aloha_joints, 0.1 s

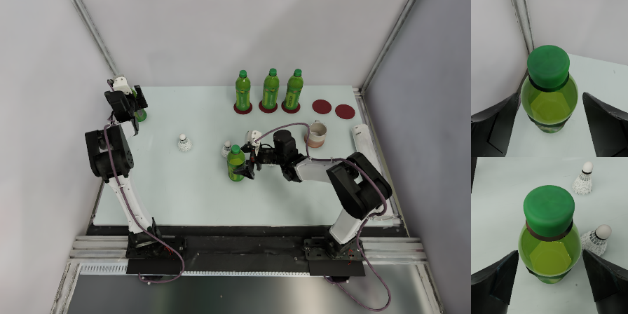R joints 33 97 42 36 -46 -14, 290 20 119, 16 96 -23, 99 -17 0, 86. L joints 17 125 80 34 1 0, 592 482 130, 94 27 -19, 28 -96 0, 85. Camera -178 4 939, 51 3 -86, 1 -100 -2
[0.297, 2.173, 1.393, 0.585, 0.011, 0.004, 1.00, 0.569, 1.700, 0.735, 0.634, -0.803, -0.240, 1.00]

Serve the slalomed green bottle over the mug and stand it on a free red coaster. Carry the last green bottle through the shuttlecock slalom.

[0.298, 2.208, 1.437, 0.564, 0.014, 0.006, 1.00, 0.590, 1.733, 0.757, 0.681, -0.776, -0.213, 1.00]
